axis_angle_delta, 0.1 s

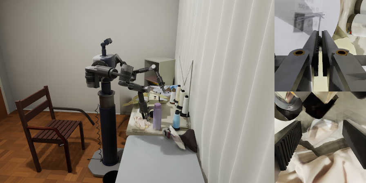R 447 -258 15, 17 17 -97, 70 -71 0, 54. L 633 398 71, 35 -61 -71, 36 -61 71, 4. Camera 531 -1772 849, -10 93 -34, 99 11 0

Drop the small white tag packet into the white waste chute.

right position: 0.1 0.1 -0.2; rotation: -0.99 -0.10 -0.14 0.2; gripper: 5.6
left position: 0.0 0.0 0.0; gripper: 0.0
